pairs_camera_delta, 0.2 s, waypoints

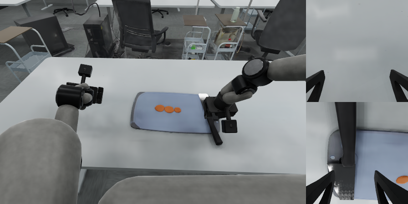R 244 59 614, -2 56 83, -100 2 -4, 55. L -282 -41 662, -16 -10 98, 97 15 18, 89. Base. Camera 548, 0 -70 -72

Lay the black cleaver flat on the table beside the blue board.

R: position x=+1 y=+1 z=+0 rotation rx=-0.1 ry=+0.1 rz=-0.1 grip=+1 | L: position x=+0 y=+0 z=+0 grip=-1 | base forward=+0 left=+0 turn_left=+0.0
